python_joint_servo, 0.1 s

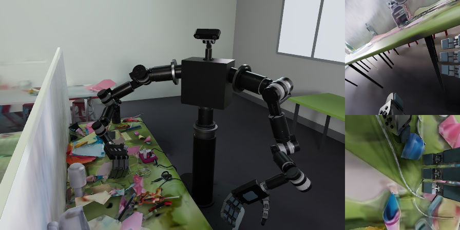R joints 117 -23 -139 -73 -6 -38 48, 476 -336 19, 12 -15 -98, -92 -38 -5, 57, tips -110 -59 135, -118 -123 135, -94 -143 136, -70 -162 128. L joints -74 -66 -142 87 -66 -108 -2, 472 434 -15, 88 34 -33, 33 -94 -9, 114, tips -111 41 144, -161 175 130, -135 196 130, -109 216 121. Torso joints 34. Base. Camera 1521 570 878, -83 -44 -34, -47 88 0
right.servo_j([2.048, -0.401, -2.422, -1.279, -0.109, -0.662, 0.833])
right.gripper.move(0.057)
right.move_thumb(-0.110, -0.059, 0.135)
right.move_index(-0.118, -0.123, 0.135)
right.move_middle(-0.094, -0.143, 0.136)
right.move_ring(-0.070, -0.162, 0.128)
left.servo_j([-1.297, -1.149, -2.475, 1.511, -1.157, -1.892, -0.042])
left.gripper.move(0.114)
left.move_thumb(-0.111, 0.041, 0.144)
left.move_index(-0.161, 0.175, 0.130)
left.move_middle(-0.135, 0.196, 0.130)
left.move_ring(-0.109, 0.216, 0.121)
torso.move(0.034)
base.move(0.000, 0.000, 0.000)

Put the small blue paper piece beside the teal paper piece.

right.servo_j([2.050, -0.403, -2.422, -1.278, -0.109, -0.665, 0.833])
right.gripper.move(0.056)
right.move_thumb(-0.109, -0.060, 0.135)
right.move_ring(-0.070, -0.161, 0.128)
left.move_index(-0.161, 0.174, 0.130)
left.move_ring(-0.109, 0.215, 0.122)
base.move(0.000, 0.000, 0.001)
